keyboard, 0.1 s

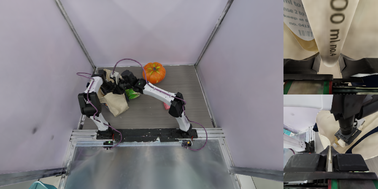R -222 693 426, -92 39 8, 18 21 96, 7. L -276 852 498, 15 98 14, 81 -20 55, 59. Camera 951, -2 87 50, 100 3 0

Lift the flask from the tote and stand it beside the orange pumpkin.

R> x7 L> r3 w1 x9
